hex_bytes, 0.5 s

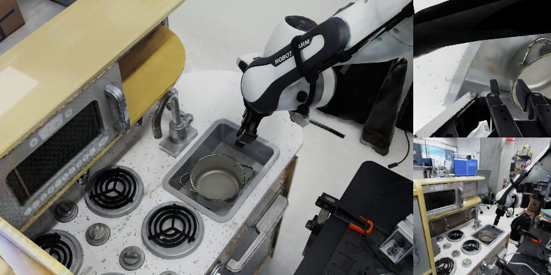R 82 959 741, -28 96 -6, -19 -12 -98, 24. Camera 997, 0 79 61, 100 0 0

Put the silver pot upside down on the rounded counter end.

7218707C68E18077AFB61
